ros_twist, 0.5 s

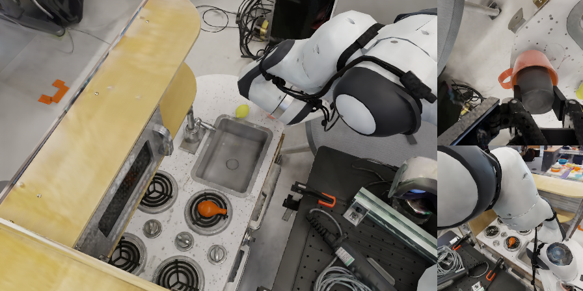R 513 -415 65, 25 -26 -93, 70 71 -2, 37. Camera 377 313 1044, 21 -45 -87, -91 -42 0

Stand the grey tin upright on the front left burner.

twist: {linear: {x: -0.004, y: 0.041, z: 0.128}, angular: {x: 0.00, y: 0.00, z: 0.45}}
gripper: {position: 0.000}
